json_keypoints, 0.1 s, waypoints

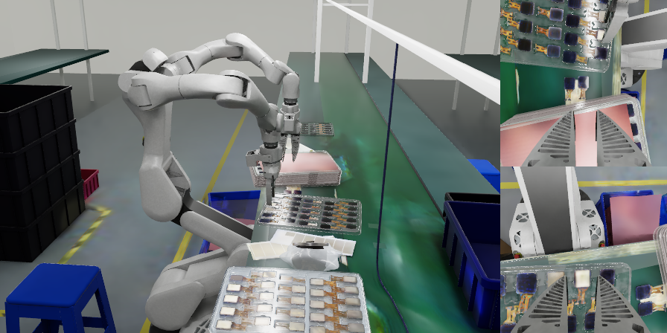R 426 42 35, 1 17 -99, 12 98 17, 52. L 488 239 140, -1 0 -100, -100 1 1, 38. Camera 526 -1767 831, -9 93 -34, 99 10 0
{"right": {"points": [425.4, 21.5, 153.3, 422.0, 6.6, 29.0, 430.7, 76.6, 41.0]}, "left": {"points": [489.3, 239.0, 259.7, 459.4, 238.9, 140.0, 517.0, 238.5, 139.4]}}

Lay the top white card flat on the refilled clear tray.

{"right": {"points": [443.2, -18.1, 179.1, 437.4, -59.7, 49.8, 452.6, 65.1, 71.9]}, "left": {"points": [488.9, 239.1, 259.5, 459.3, 239.1, 139.5, 518.3, 238.1, 139.4]}}
